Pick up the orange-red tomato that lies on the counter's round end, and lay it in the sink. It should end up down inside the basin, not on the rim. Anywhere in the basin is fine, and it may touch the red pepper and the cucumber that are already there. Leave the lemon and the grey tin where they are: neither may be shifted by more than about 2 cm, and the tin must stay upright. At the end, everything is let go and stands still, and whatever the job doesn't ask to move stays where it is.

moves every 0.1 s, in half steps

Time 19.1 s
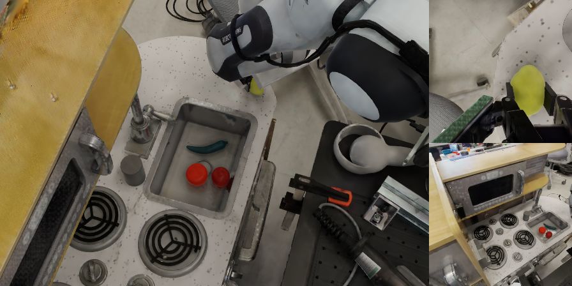C563 R525764424500600500414500448036e557619347

R485488505500472500490
R478488506500456500490
R476498508499454501490
R480506506499456501490
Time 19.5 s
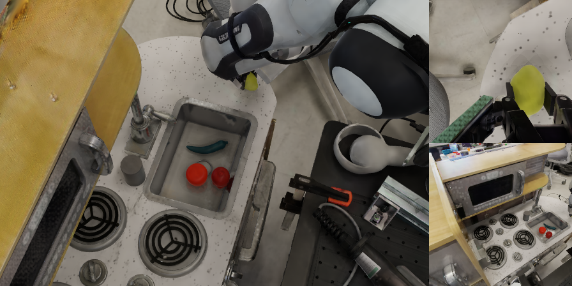C563 R521762425500600500434500425036e558619347

R486512506499472501490
R492512503500488500490
R497506503
hold
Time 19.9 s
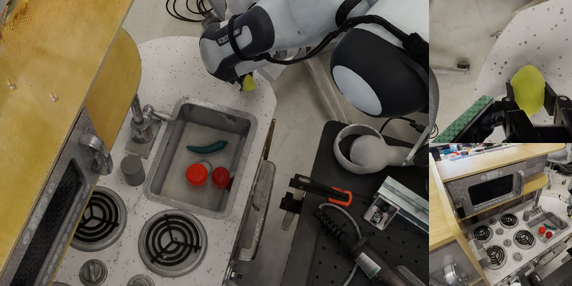C563 R519764426500600500442500419036e559621349

hold
hold
hold
R500500500500500500520
R500500500500500500520
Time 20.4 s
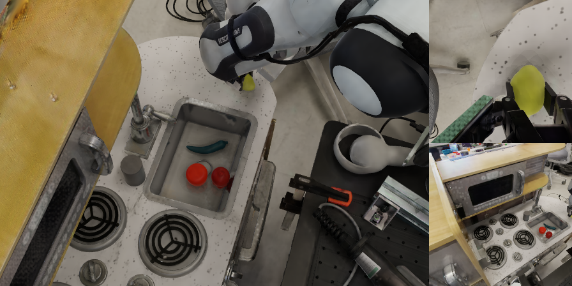C563 R519764426500600500442500419036e559621349

R500498500500500500520
R500494500500500500513
R500476500500500500517
R499458499500500500512
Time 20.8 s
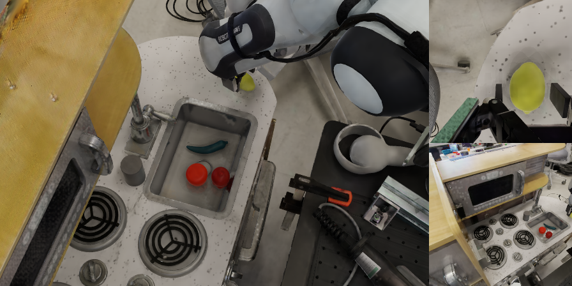C563 R519762426500600500442500419062e559619348

R501428496499500499529
R504412496499500499520
R504410496500500500519
R504418496500500500511
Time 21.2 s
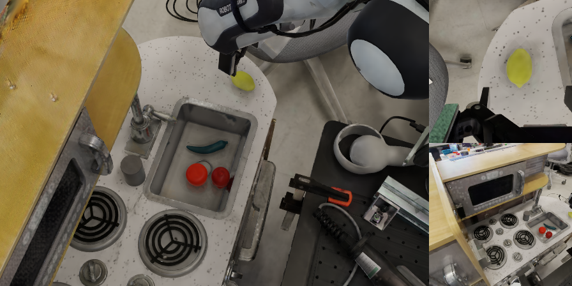C563 R518746427499600500442499419085e561607346

R505446494
R504460496
R503484497
R503494497
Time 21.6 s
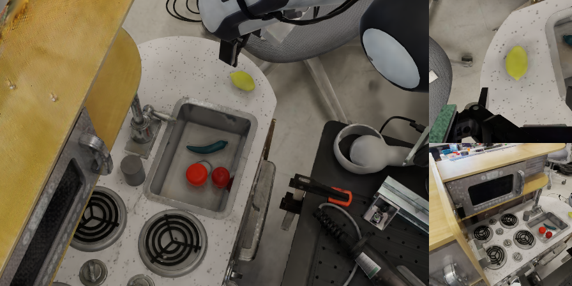C563 R519738426500600500442499419087e562601344

R503500497
hold
hold
hold
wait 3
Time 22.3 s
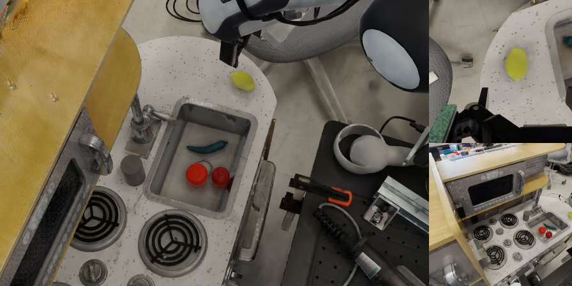C563 R519738426500600500442500419087e562601343

hold
hold
hold
hold
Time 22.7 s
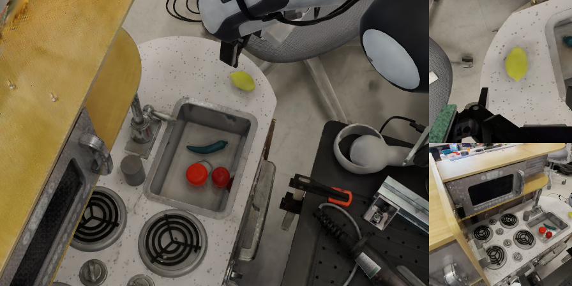C563 R519738426500600500442500419087e562601343

hold
hold
hold
hold
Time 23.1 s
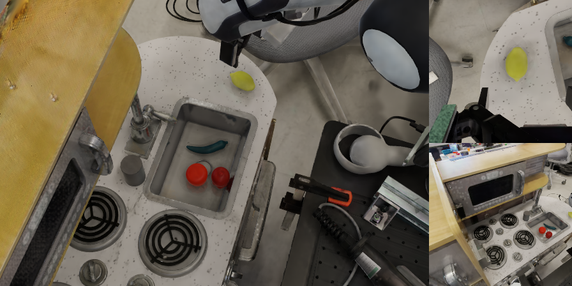C563 R519738426500600500442500419087e562601343

hold
hold
hold
hold
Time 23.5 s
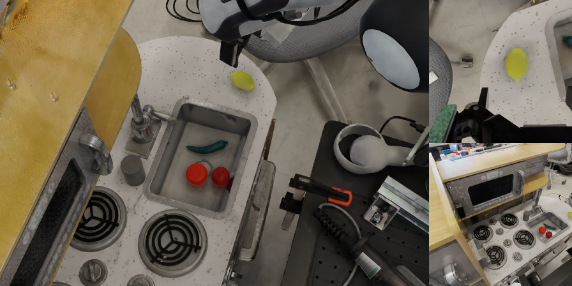C563 R519738426500600500442500419087e562601343

done
